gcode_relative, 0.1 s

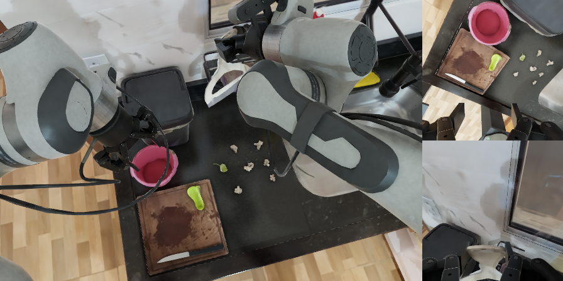R 699 -120 451, 72 33 -61, 42 -91 0, 51. L 490 118 382, -16 -28 -95, 56 -82 15, 65. Camera 221 41 1033, 38 -10 -92, -24 -97 0

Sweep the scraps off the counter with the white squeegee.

T1 G91 G1 X-13.1 Y4.2 Z-4.2 A0.0 B0.0 C3.0 S10.9
T2 G91 G1 X7.2 Y-13.0 Z-0.3 A-1.3 B2.3 C1.6 S66.3
